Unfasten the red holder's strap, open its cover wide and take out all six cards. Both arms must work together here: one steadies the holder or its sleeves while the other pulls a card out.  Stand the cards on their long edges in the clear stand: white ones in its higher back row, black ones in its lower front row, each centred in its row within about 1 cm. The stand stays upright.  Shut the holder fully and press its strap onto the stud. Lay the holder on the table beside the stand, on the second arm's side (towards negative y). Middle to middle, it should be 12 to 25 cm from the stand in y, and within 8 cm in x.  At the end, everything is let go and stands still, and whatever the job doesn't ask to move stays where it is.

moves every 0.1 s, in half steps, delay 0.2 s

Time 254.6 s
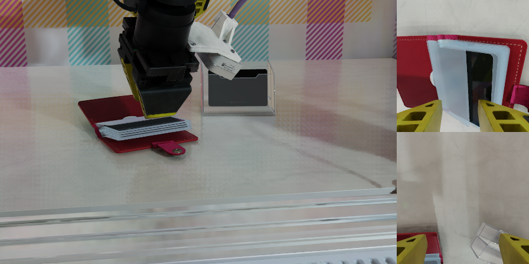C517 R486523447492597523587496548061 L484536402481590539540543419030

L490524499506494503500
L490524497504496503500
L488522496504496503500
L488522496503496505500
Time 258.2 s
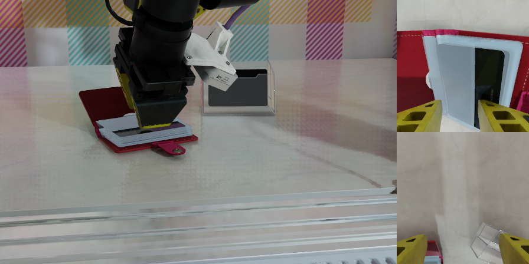C517 R486523447492597523587496548061 L482539402478589541541546421030

L504496503
L504496503
L504496503
L504496503
L504496503
L504496503
L504496503
L502496502
L502496502
L502496502
hold
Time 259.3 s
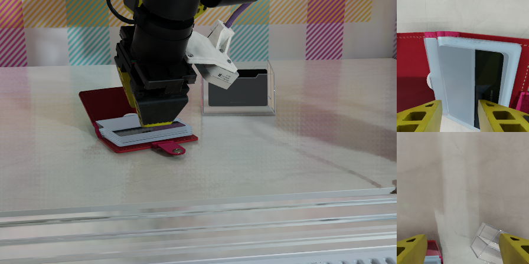C517 R486523447492597523587496548061 L483538402479589541541546421030

hold
hold
hold
R485510478496500497500 L501498490506500501490
R470520453493500495500 L501494478508500503490
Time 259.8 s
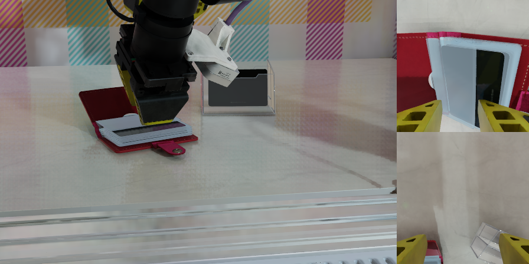C517 R486523447492597523587496548061 L483538402479589541541546422030

R461530434489500494500 L499488465511500506494
R451540416487500492500 L491486460513498510500
R454548413483500490500 L477490460512496514500
R461558416482504487500 L467494463510494518500
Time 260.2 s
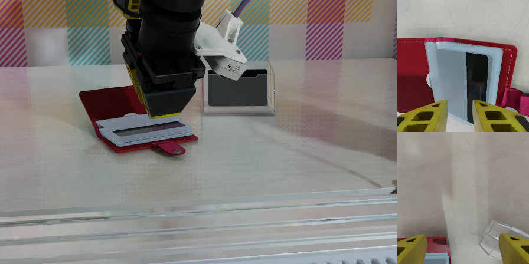C517 R480523441491597522587497550061 L487535399483588545542548423020

R476568426480506485500 L461500472506494517500
R485566435482506485500 L462504483504496517500
R490560440484506488500 L463506489504496517500
R492562438484504486500 L465506491504498517500
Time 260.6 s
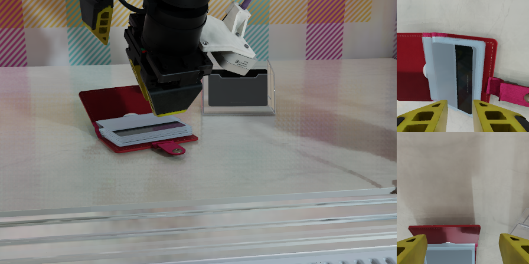C517 R474528430493598517586497551061 L487534395482586547543550425020

R499566451486504486500 L467508491502498516500
R501566466489504490500 L467508489502500516500
R507568481491504491500 L473506492500500514500
R503564492495504493500 L482504496501500510500
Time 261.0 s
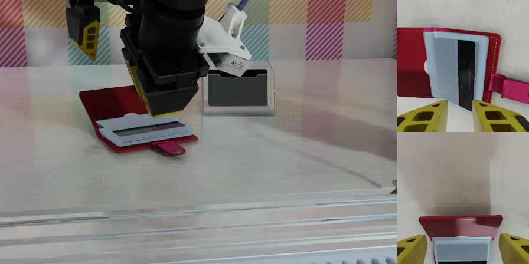C517 R473533423497599512586496551061 L485534395479585548542552426020

R494552503 L492500499
R491554507 L496502499
R495560507
R497564506495502493500
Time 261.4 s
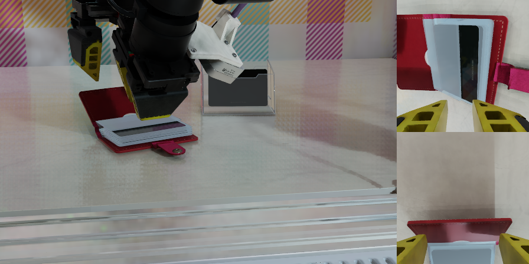C517 R473538423498599512587496550061 L483534394476584549540554426020

R500558502495502493500
R502552500495502493500
R502546500
R502544500
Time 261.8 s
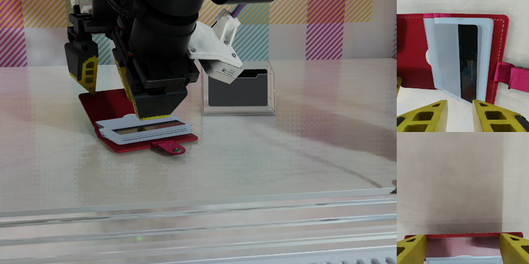C517 R472542423498599511587496550061 L483534394476584549540554426020

R504548501497502495500
R506552499495502493500
R506548497495502493500
R506542497495500493500
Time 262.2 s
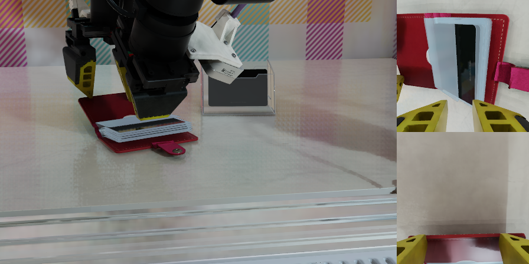C517 R471544424497599512587496550061 L483534394476584549540554426020

R508538497495502493500
R508536497495502493500
R509536495495502493500
R509536495495502493500
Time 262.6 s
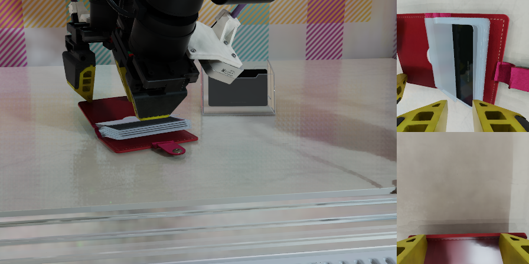C517 R470545424497599512587496550061 L483534394476584549540554426020

R509532495495502493500
R508522497497502495500
R506510499
hold
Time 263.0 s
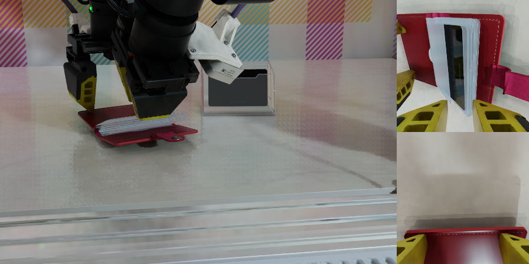C517 R471549424500599510586495550061 L483534394476584549540554426020

R500494502
R499494504
R500494502
R500494502
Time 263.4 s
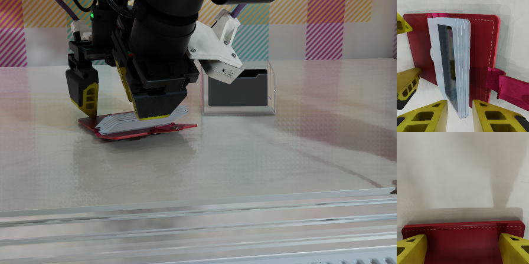C517 R472550423501600510587495549061 L483534394475584549540554426020

R500494502
R500494502
R500494502
R500494502
R498494500
R498494500
R498494500
R498494500
R498494500
R498494500
R498494500
R498494500 L497488504500500498510
R498494500 L495478507500500498510
R498494502 L491472519500500498512
R498494502 L490466529500500500506
R498494502 L489466537
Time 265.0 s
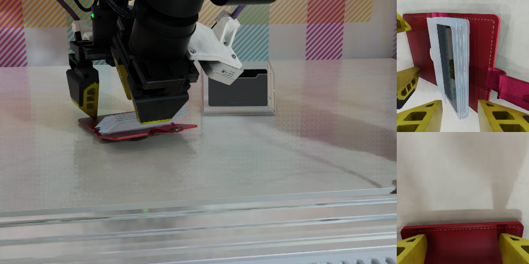C517 R472550424501600510587495549061 L483535394475584548539554426033

R498494502 L490468541
R498496502 L497476534
R498496502 L502484527503504494500
R498496502 L505492525505502493500
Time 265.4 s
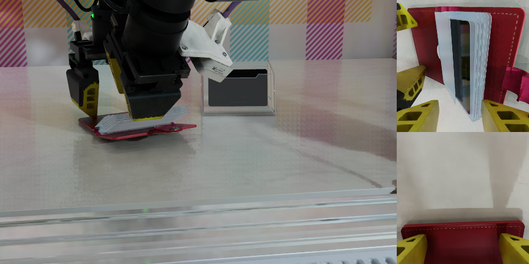C517 R472550424501600510587495549061 L480534397473584547539554425036

R498496500 L507500523505500493500
R498496500 L505500523507500493500
R498496500 L503504521507500493500
R500496500 L503510521507500495500
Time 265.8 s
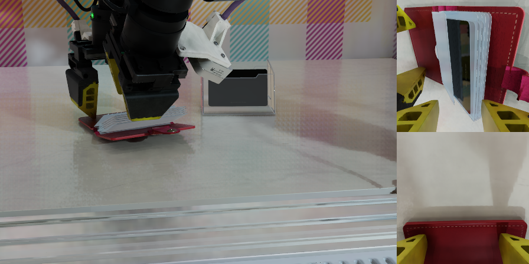C517 R472550424500600510587495549061 L480534397474585546538553424036

R500496500 L501512520507498495500
L501514520506498497500
L501516520506498497500
L499514522506498499500
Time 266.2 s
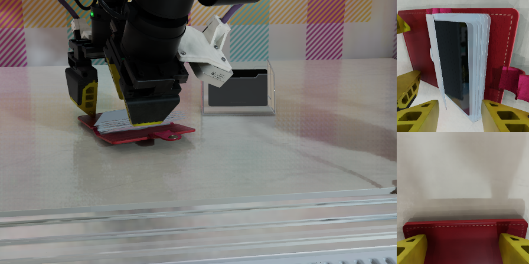C517 R471550424500599510587495549061 L481536397475585546538552424036

L499508522506498499500
R502504498 L497504522506498499500
R502506498 L497500522506498499500
R502506498 L497500522506498499500
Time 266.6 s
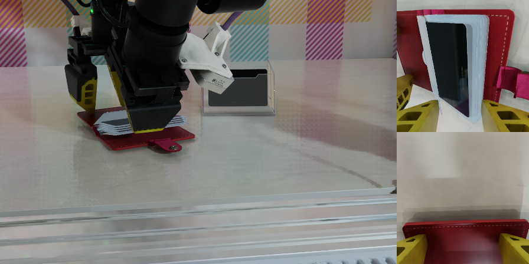C517 R471549424499599510587496549061 L481538397475585546538552424036

R502504498 L497500522506498499500
R502506498 L497500520506498499500
R502506498 L498498518506498499500
R502506498 L500496514506500499500
R502506498 L501496510506500499500
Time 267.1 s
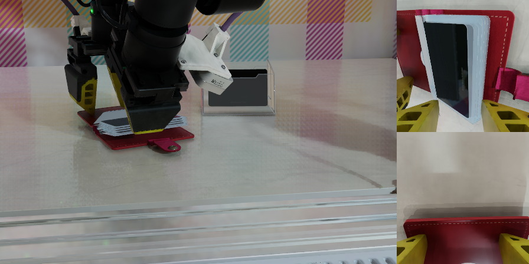C517 R471549424499599511587496549061 L481538398476586546539552424036

R502506498 L501496508
R502504498 L501496506
R502504498 L501494506
R502504498 L501494506
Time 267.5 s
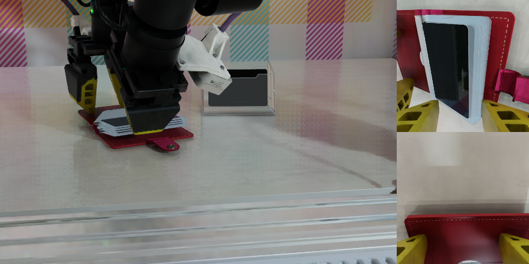C517 R471549424499599511587496549061 L480539399476585546539552424036

R502504498 L501494506
R502504498 L501494506
R502504498 L501494506
R502504498 L501494506
R502504498 L501494506
R502504498 L501494506
R502504498 L501494506
R502504498 L501494506
R502504498 L501494506
R502504498 L501494506
R502504498 L501494506
R502504498 L504496499
R502504498 L507498493
R502504498 L507490491
R502504498 L508480489
R502504498 L507472491
L505462493
L507462495
L507462495
L507462493
L509464493
L507464493
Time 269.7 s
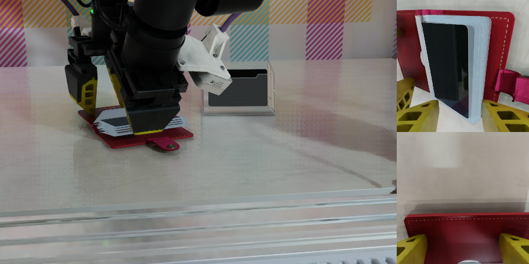C517 R471549424499599510587496549061 L480539399476585547539553424036

L507464495
L507468493
L507474493
L505482491
L501494492
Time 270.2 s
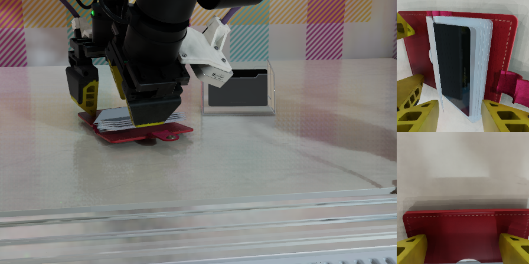C517 R472550424500599510587495549061 L481535399475584549540555426036

L499502494
L501504496
L502504498
L502504498
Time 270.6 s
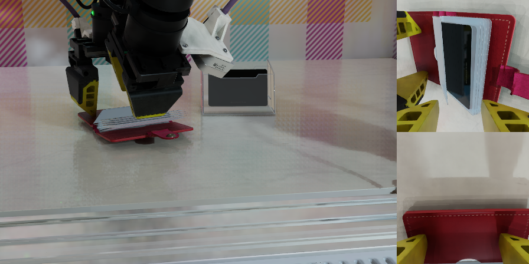C517 R472550424500599510587495549061 L481534399475584549540555426036

L502504498
L502504498
L502504498
L502504498
L502504498
L502504498
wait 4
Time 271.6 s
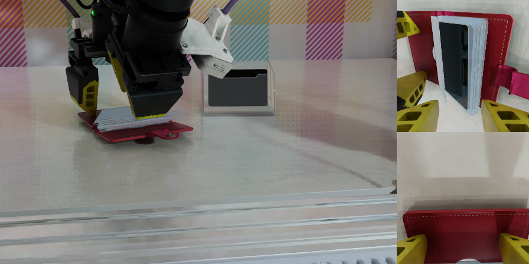C517 R472550424500599510587495549061 L481534398476584548540554426036

hold
L504496501500502502488
L508492499500504502488
L506490503500504502492
L503490508
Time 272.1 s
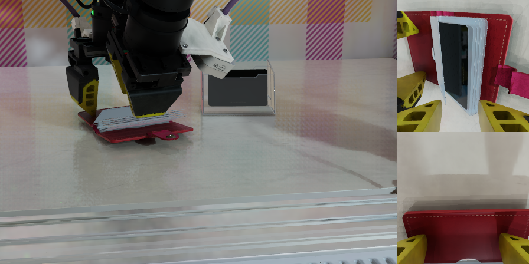C517 R472550424500599510587495549061 L481534398476584548540554426024

L496492516
L493494521
L493496523
L493496523
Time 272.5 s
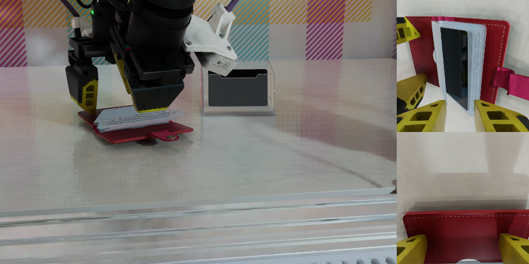C517 R472550424500599510587495549061 L482533399477584549539554425023

L495500523
L498502526
L498504528
L501504524
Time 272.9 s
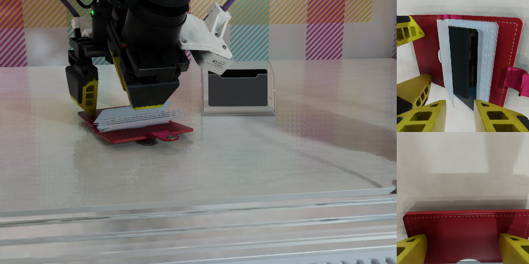C517 R472550424500599510587495549061 L480533401476584548538554425023

L503504519
L506504515
L506504513
L506504513
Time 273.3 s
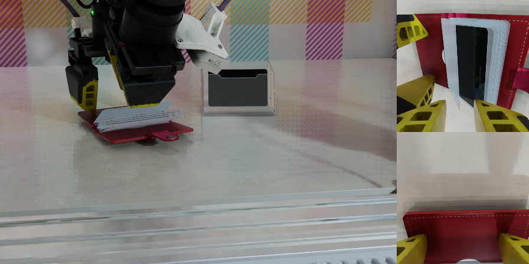C517 R472550424500599510587495549061 L480533402476584548538554425023

L504506513
L503506510
L501508508
L499508504
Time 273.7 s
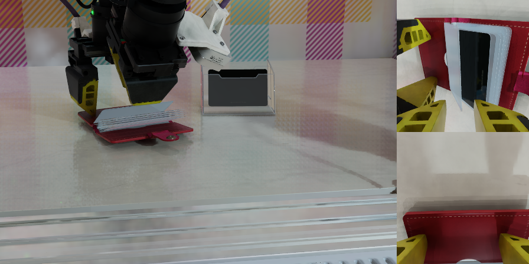C517 R472550424500599510587495549061 L480532403477584549538554425023

L500508500
L498504498
hold
hold
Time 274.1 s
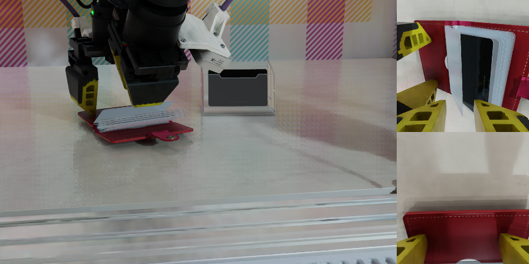C517 R472550424500599510587495549061 L481533404476584549538554425023

L497508504
L496514512
L494522513
L494526511
R498502502 L497526506
R498504502 L496530499
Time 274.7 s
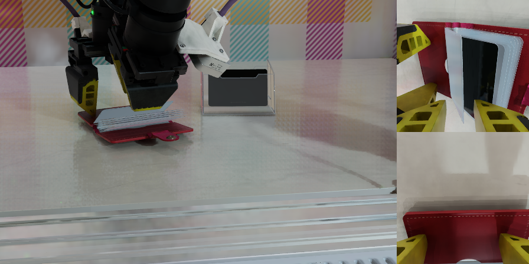C517 R472550424500599510587495549061 L480535406476584549539554425023

R500506500 L493534495
R500510500 L489538490
R500512498 L488538488
R502512498 L488538484
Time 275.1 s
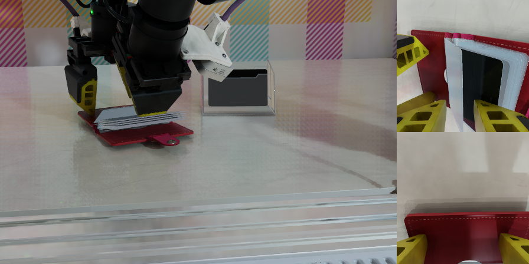C517 R471549424499599510587496549061 L482537407478584550539555426023

R505512493 L491536477495500503500
R510512487 L494534469495500505500
R515512478 L497532461493500505500
R520508474 L501534452491500505500
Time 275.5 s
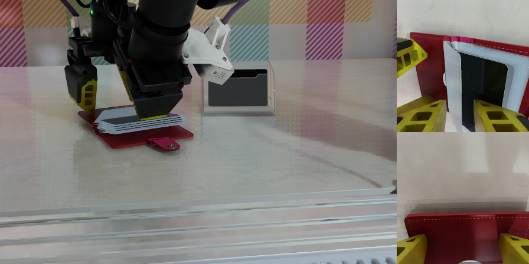C517 R471550424499599510587496549061 L482538408478583551539556427023

R523504467 L504534444491500505500
R526504461 L502534442490500503500
R528506461495500493500 L498534445490498503500
R528506459495500493500 L493534449487496504500
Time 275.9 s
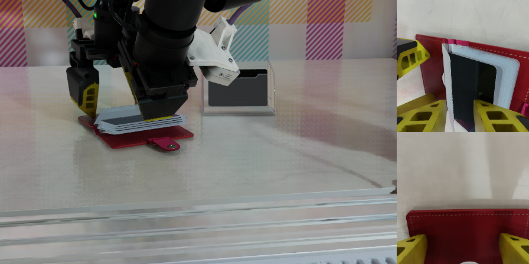C517 R472550423496599512587497549061 L484538406478581554538558428022

R528506459495502493500 L493534447485498504500
R528506456493502491500 L494534443485498504500
R526506457493502491500 L492536444483498506500
R526506459493502493500 L490536444483498506500
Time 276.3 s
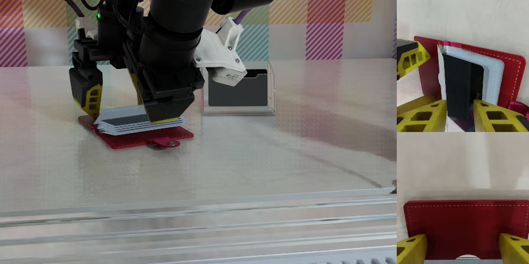C517 R473550422496599513587497550061 L486537404479580556539559429022

R528506457493502493500 L489536446483498506500
R526506461491502493500 L487536448483500508500
R523506465491502491500 L485536449481500507500
R521506467491502493500 L482536453481500507500
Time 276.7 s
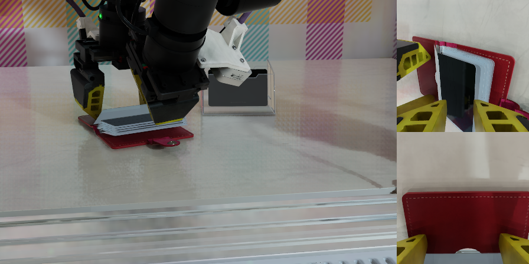C517 R473550421496599514587497550061 L487537403479580556540559430022

R521506467491502493500 L482536455481500507500
R521506467491502493500 L482536455481500507500
R521508469491502493500 L482536455481500507500
R520506473493502493500 L481534459483500508500
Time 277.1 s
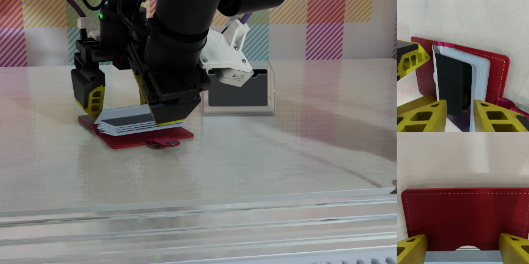C517 R474550420496599514587497550061 L487537402479580556540559430022

R517506476493502493500 L482512483493498507500
R517506478493502493500 L483504492495496505500
R517506478493502493500 L483504492495498505500
R512502490493504493500 L483504492495498505500
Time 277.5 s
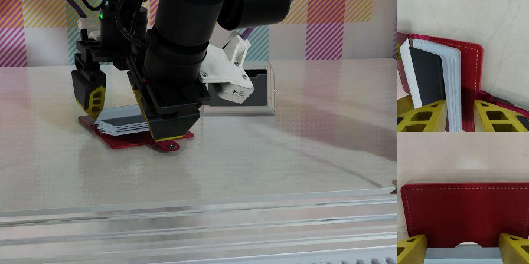C517 R474550419496599513587496549061 L487541398479583551539555426022

R506498503493506493500 L483504492495498505500
R498498518495506493500 L485504492495498505500
R489502533499504496500 L483504492495498505500
R483502550504504501500 L483504492495498505500
R480498558509502505500 L483504492495498505500
R487498553509502505500 L485504492495498505500
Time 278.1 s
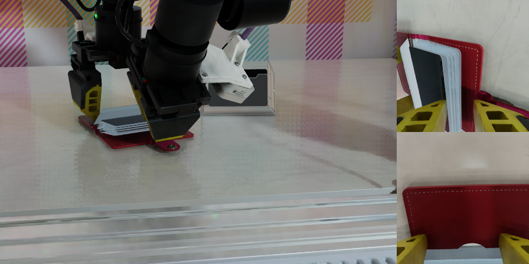C517 R472550420499599511587495549061 L487541398479583551539555426022

R490498555511500506500 L483504492495498505500
R486498555511500506500 L485504492495498505500
R484498558513498506500 L485504492495498505500
R484498556514498504500 L485504492495498505500
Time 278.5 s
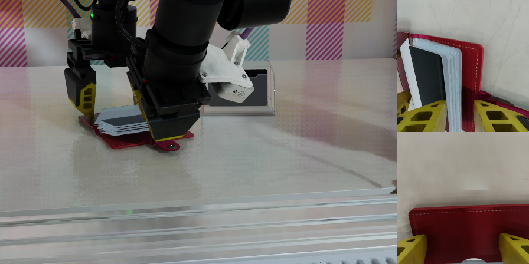C517 R470550424497599512588497547061 L487541398479583551539555426022

R489500553514498504500 L485504492495500505500
R491500551514498502500 L485504492495500505500
R493500550512498502500 L485504492495500505500
R493504550512498502500 L485504492495500505500
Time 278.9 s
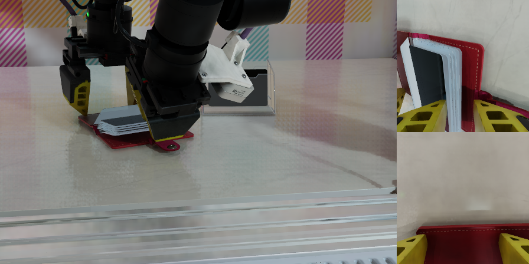C517 R468550427495599513588498547061 L487541398479583551540555427022

R497508548512498500500 L485504492495500505500
R502508543510498499500 L485504492495500505500
R503508539510498497500 L485504492495500505500
R505508537510500497500 L485504492495500505500
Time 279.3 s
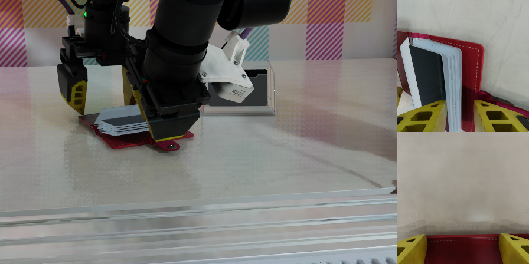C517 R466550429494599514588499547061 L487541398479583551540555427022

R505508537510500497500 L485504492495500505500
R505506535510500497500 L485504492495500505500
R505506535510500497500 L485504492495500505500
R506504531508500499500 L485504492495500505500
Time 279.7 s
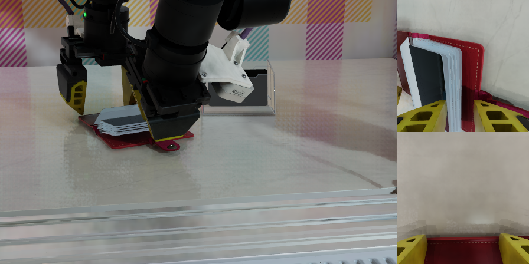C517 R466551429494599515588498547061 L487541398479583551540555427022

R504504527508500499500 L485504492495500505500
R503502523506500499500 L485504492495500505500
R500500512 L485504492495500505500
R496500501 L487504492495500505500
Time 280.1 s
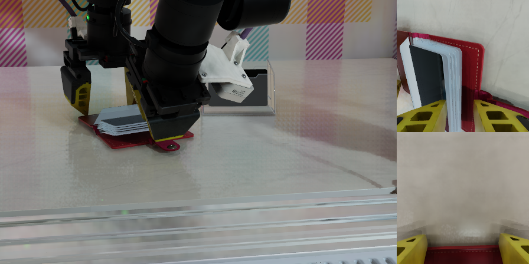C517 R468551432495598517588496547061 L487541398479583551540555427022

R495500493 L487504492495500505500
R495500493 L487504492495500505500
R495500493 L487504492495500505500
R495500493 L487504492495500505500
R497500495 L485504492495500505500
L487504492495500505500
R498498498 L490494486497500508500
L493484481499500508500
L495482467499500508500
L500480458499502506500
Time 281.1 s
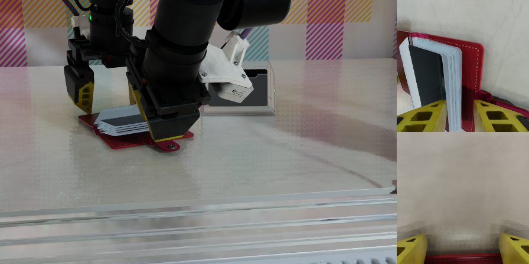C517 R468551434496598518588495547061 L486541397478583551540555427022

R501498492 L508476457
R504496488498498500500 L514474458
R506498483 L519472464
R509498477498496500500 L524470471505498493500
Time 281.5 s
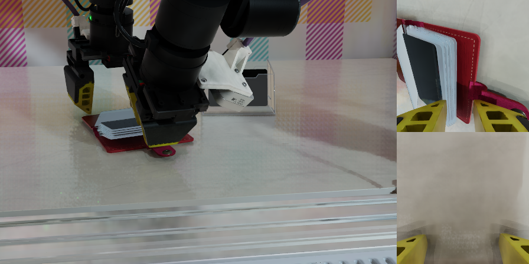C517 R468551434496598518588495547061 L486541390474583549536556425022

R512498471496496499500 L527468480505498491500
R512496469496494499500 L530462490510498489500
R515496464494494497500 L533456507514498488500
R518496458490494497500 L538452517516500486500
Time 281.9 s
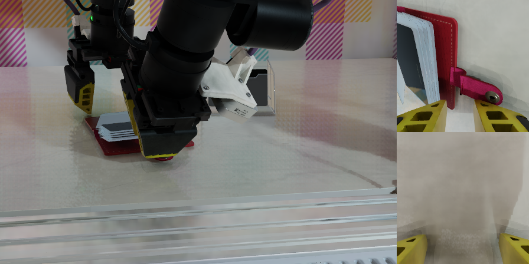C517 R468551434494598520588496547061 L486541382471585544535552422022

R519496454489494494500 L539450524516500486500
R519498450489492494500 L539448526516500486500
R522498446487492494500 L537446527518502486500
R522496443487492492500 L534446529518502486500
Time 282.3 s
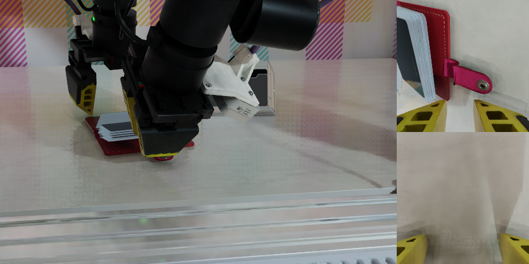C517 R469551433493598521588496548061 L486540381471585543535552422022

R522498443487492494500 L531448535518502486500
R522498441487490494500 L530446543518502486500
R522498441485490494500 L527448552518502484500
R520496440485490494500 L522450562518504484500
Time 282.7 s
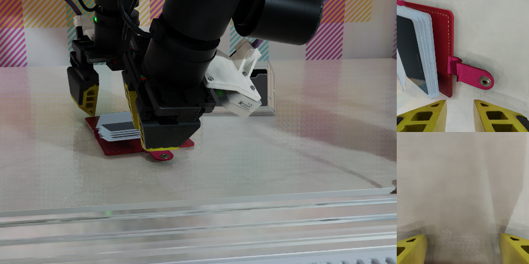C517 R470551430494598521587495549061 L487538381470585543535552422022

R517496448487492494500 L517452567518504486500
R519498450487492494500 L521452568518506484500
R516496456487494494500 L525452564521506483500
R516496456487494494500 L532452559521508481500
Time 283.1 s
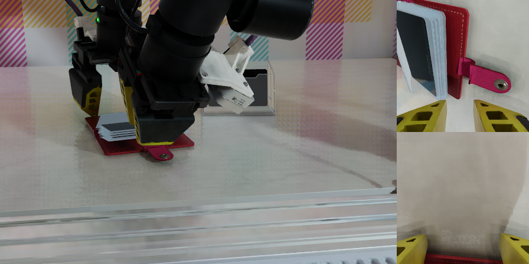C517 R471551429494598520586495550061 L484538385468585541536551422022

R516496456487494494500 L534452557523502481500
R516496456487494494500 L534454557521498481500
R514496460487494494500 L534454561521494479500
R513496463489496494500 L534456563521492481500
